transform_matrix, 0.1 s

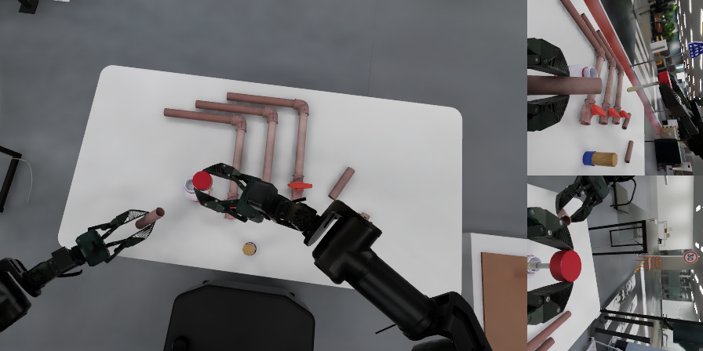R 476 115 255, 25 92 -28, 96 -27 -2, 42. L 377 259 135, 62 -72 -32, -78 -59 -18, 25. Camera 358 -42 964, 20 3 -98, 14 -99 0
right matrix: 0.098 0.963 0.253 0.476 0.268 -0.270 0.925 0.115 0.958 -0.023 -0.285 0.255; gripper: 0.042
left matrix: 0.061 -0.784 0.617 0.377 -0.367 -0.593 -0.717 0.259 0.928 -0.183 -0.324 0.135; gripper: 0.025

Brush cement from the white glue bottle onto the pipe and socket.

right matrix: -0.049 0.976 0.211 0.471 0.345 -0.182 0.921 0.094 0.937 0.118 -0.328 0.240; gripper: 0.000
left matrix: 0.067 -0.869 0.490 0.374 -0.383 -0.476 -0.792 0.255 0.921 -0.135 -0.365 0.128; gripper: 0.000
